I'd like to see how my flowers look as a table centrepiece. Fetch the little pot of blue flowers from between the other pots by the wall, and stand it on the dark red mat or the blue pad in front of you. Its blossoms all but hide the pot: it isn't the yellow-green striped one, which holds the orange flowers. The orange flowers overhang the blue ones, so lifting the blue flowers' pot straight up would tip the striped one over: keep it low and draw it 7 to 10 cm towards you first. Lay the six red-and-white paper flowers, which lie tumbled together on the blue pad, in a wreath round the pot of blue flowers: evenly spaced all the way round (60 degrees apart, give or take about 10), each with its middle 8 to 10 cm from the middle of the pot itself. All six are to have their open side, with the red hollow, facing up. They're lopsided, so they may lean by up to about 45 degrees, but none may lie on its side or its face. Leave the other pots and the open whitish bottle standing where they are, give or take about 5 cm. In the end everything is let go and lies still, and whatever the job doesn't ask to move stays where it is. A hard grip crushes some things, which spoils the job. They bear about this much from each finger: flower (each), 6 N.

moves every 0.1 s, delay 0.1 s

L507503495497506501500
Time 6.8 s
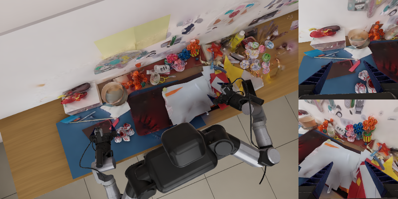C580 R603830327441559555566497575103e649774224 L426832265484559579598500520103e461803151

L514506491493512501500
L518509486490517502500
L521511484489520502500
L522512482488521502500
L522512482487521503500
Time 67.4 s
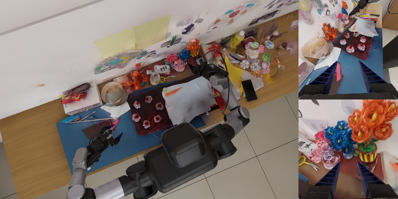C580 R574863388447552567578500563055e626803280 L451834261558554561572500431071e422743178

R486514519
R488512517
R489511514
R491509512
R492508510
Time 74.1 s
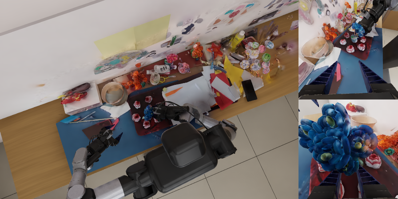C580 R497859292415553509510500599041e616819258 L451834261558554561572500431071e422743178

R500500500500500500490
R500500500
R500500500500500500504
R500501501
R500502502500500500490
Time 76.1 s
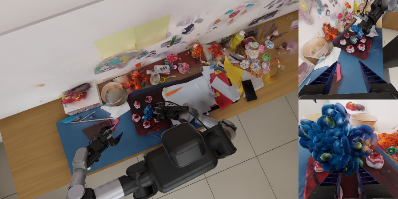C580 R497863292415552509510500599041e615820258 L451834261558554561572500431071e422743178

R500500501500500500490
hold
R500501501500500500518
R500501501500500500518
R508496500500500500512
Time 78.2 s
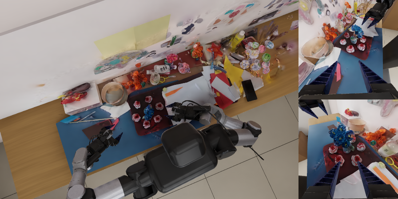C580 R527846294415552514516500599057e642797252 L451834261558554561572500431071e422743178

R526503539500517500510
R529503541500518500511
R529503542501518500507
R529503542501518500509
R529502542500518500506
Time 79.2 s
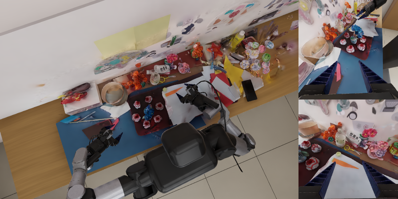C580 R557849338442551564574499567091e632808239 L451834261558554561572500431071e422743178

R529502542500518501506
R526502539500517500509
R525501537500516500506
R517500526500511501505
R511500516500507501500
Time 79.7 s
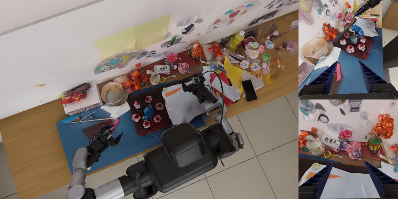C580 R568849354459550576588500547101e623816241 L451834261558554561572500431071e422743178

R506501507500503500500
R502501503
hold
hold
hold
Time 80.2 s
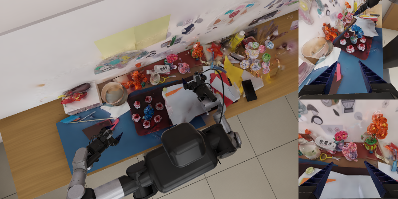C580 R569850357462550578590500544102e617819243 L451834261558554561572500431071e422743178

hold
R498504505500503500500
R495508510500507500500
R489512513500509501500
R486515516500510501500
R487515516499508501494e477509514
R488513515499505501494e490503517
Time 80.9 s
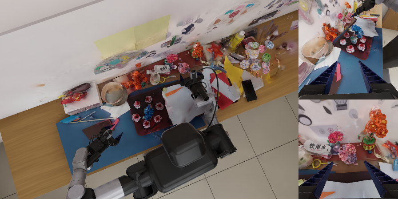C580 R565855364474550583595500530100e607824246 L451834261558554561572500431071e422743178

R492511516500502499495
R492511514
R494510513e504498516
R495509512e507497516
R497506509
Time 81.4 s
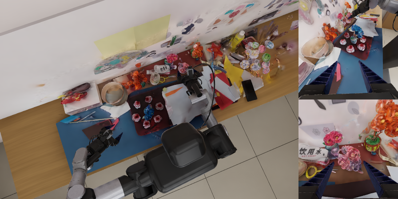C580 R563860371476550583596500528096e605824253 L451834261558554561572500431071e422743178

R497504505
R499502502500500500478
R499501500500500501478
R499501500499500501488e508497504
Re509496505
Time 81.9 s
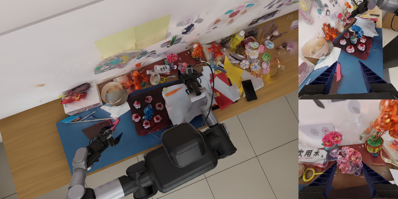C580 R562861373476550583596501528074e606824256 L451834261558554561572500431071e422743178

hold
hold
hold
hold
hold
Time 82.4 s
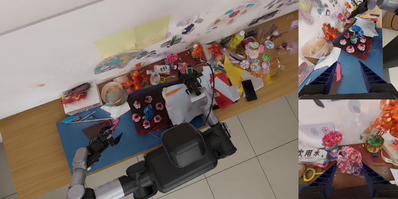C580 R562861373476550583596501528074e607823256 L451834261558554561572500431071e422743178

R500500499500500500506
R500500499500500500506
R500500500500500500495
R500499500500500500492
R500500500500500500495
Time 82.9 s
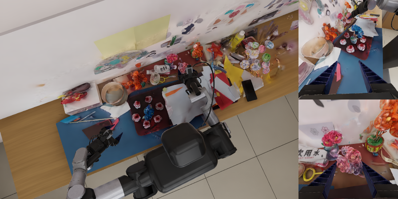C580 R562861373476551583596501528072e608823256 L451834261558554561572500431071e422743178

hold
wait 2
R500500500500500500506
R500500500500500500506
R500500500500500500496
R500500500500500500493
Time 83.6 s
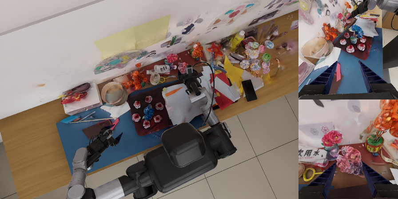C580 R562861373476550583596501528074e608823256 L451834261558554561572500431071e422743178

R500500500500500500495
hold
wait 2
R500500500500500501506
R500500500500501501506
R501500500500501500495
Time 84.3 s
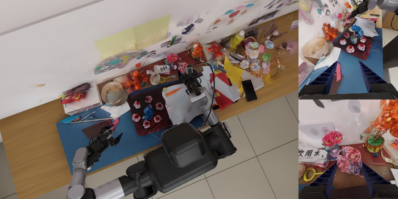C580 R562861373476550583596501528075e608823256 L451834261558554561572500431071e422743178

R500500499500500500492
R500500500500500500495
hold
Re504498502
Re504498502
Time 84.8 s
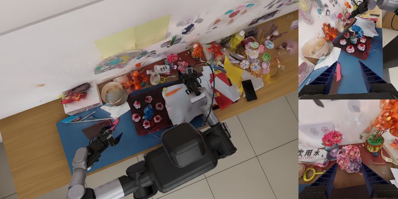C580 R562861373476550583596502527069e608823256 L451834261558554561572500431071e422743178

hold
hold
hold
R499500502498500500500
R498500503495500499500
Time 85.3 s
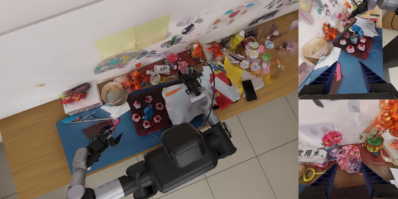C580 R562861373476551582596501527069e608822259 L451834261558554561572500431071e422743178

R498499505493500497500
R497499506491500496500
R497499507491500496500
R497498507492500496500
R497498507492500497500
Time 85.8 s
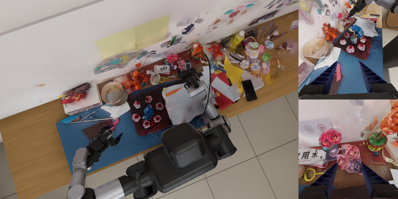C580 R561861375480565573596500527069e607820269 L451834261558554561572500431071e422743178

R497498507493500497500
R499498505495500498500
R499499503497500499500
R501499502
R501499502
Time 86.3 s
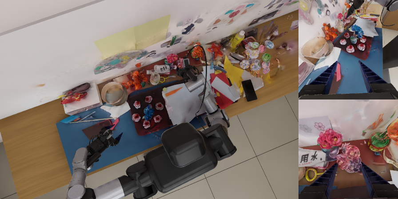C580 R560861377482571568596499527069e604818276 L451834261558554561572500431071e422743178

hold
hold
hold
hold
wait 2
R500500500500500500520
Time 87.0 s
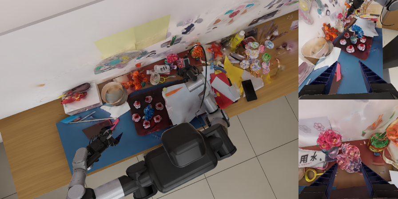C580 R560861377482571568596499527069e605818276 L451834261558554561572500431071e422743178

R500500500500500500520
R500500500500500500512
hold
R501496495
R502491491
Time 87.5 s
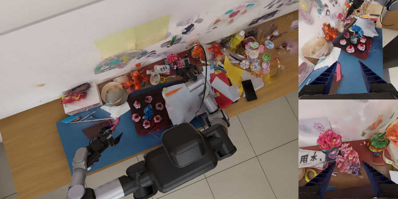C580 R560860376482571568596499527089e606818276 L451834261558554561572500431071e422743178

R504486487
R505483485
R506479481
R507477479
R507476479
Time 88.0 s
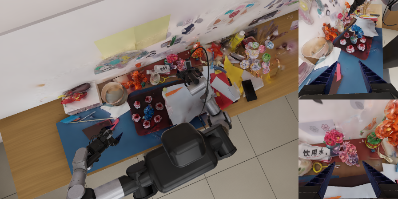C580 R562852368482571568596499527089e609818273 L451834261558554561572500431071e422743178

R507476479
R505482485
R503488491
R502495496
R502498499
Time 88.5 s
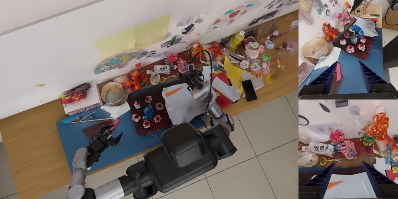C580 R564844361481571568596499527089e612818270 L451834261558554561572500431071e422743178

R502500499
hold
hold
hold
hold
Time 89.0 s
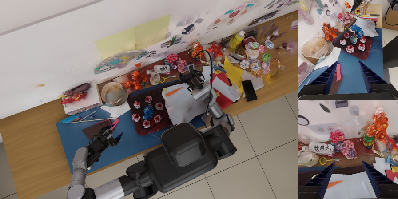C580 R564844361482571568596499527089e612818270 L451834261558554561572500431071e422743178

hold
hold
hold
hold
hold
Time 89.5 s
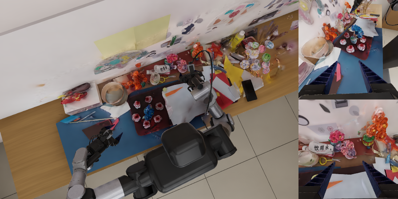C580 R564844361482571568596499527089e612818270 L451834261558554561572500431071e422743178

hold
hold
hold
hold
hold
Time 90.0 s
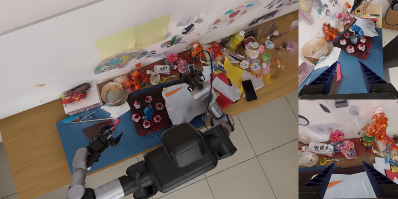C580 R564844361482571568596499527089e612818270 L451834261558554561572500431071e422743178

done
